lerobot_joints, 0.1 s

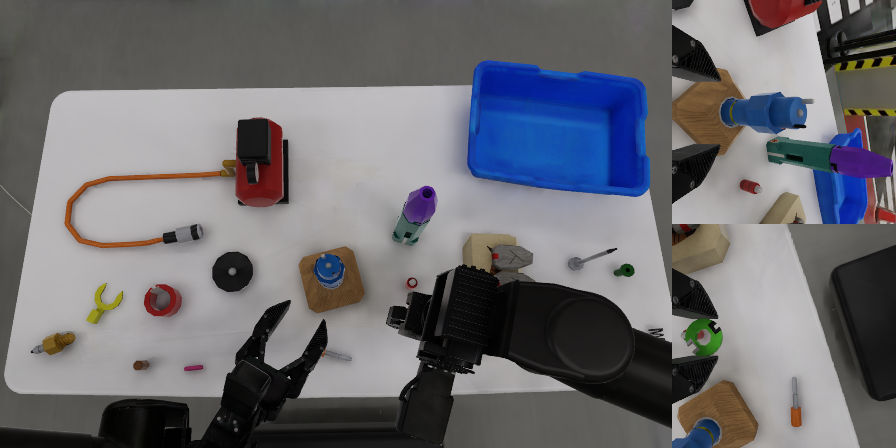R joints -57 -50 74 -120 28 -7 85, 342 -109 144, 4 6 -100, 28 96 7, 34. L joints 105 130 43 -126 64 -21 56, 356 55 112, 76 -42 -50, -48 -87 0, 57. Camera 302 -1 849, 27 1 -96, 0 -100 -1
{"right_j1.pos": -57.5, "right_j2.pos": -50.3, "right_j3.pos": 74.0, "right_j4.pos": -120.1, "right_j5.pos": 28.3, "right_j6.pos": -6.7, "right_j7.pos": 85.2, "right_grip.pos": 33, "left_j1.pos": 105.4, "left_j2.pos": 130.1, "left_j3.pos": 43.1, "left_j4.pos": -125.9, "left_j5.pos": 63.6, "left_j6.pos": -21.4, "left_j7.pos": 56.4, "left_grip.pos": 55}

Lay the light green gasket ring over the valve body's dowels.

{"right_j1.pos": -62.8, "right_j2.pos": -39.9, "right_j3.pos": 73.5, "right_j4.pos": -110.4, "right_j5.pos": 25.5, "right_j6.pos": -10.6, "right_j7.pos": 89.9, "right_grip.pos": 22, "left_j1.pos": 105.4, "left_j2.pos": 130.1, "left_j3.pos": 43.1, "left_j4.pos": -125.9, "left_j5.pos": 63.6, "left_j6.pos": -21.4, "left_j7.pos": 56.4, "left_grip.pos": 56}
